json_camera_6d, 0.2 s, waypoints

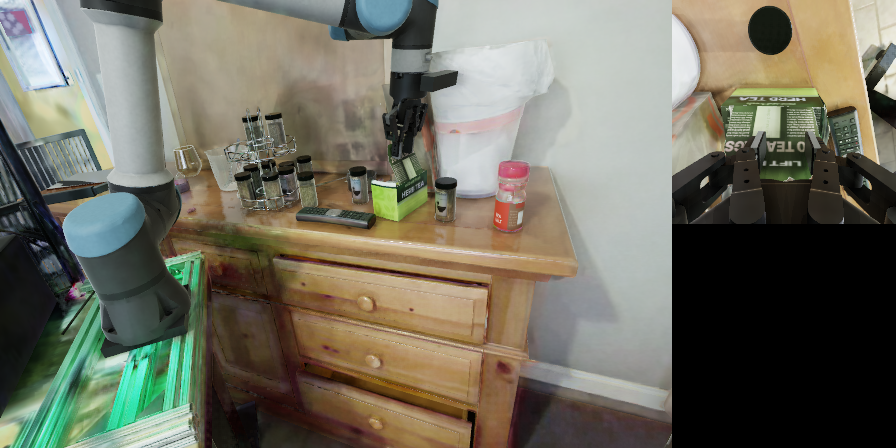R 146 -167 741, 2 85 53, -69 39 -61, 36. Camera 355, -12 -89 -44
{"arm": {"position": [0.146, -0.167, 0.741], "rotation": [0.727, 0.354, -0.588, -0.686, 0.394, -0.611], "gripper": 0.036}}

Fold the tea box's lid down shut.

{"arm": {"position": [0.137, -0.165, 0.751], "rotation": [0.728, 0.364, -0.581, -0.686, 0.398, -0.609], "gripper": 0.036}}
